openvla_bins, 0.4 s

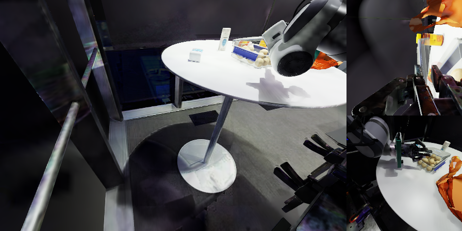R 449 -327 590, 41 -58 70, 3 78 63, 19. Camera 226, 4 -77 -64

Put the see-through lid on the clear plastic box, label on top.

128 138 127 136 125 131 1
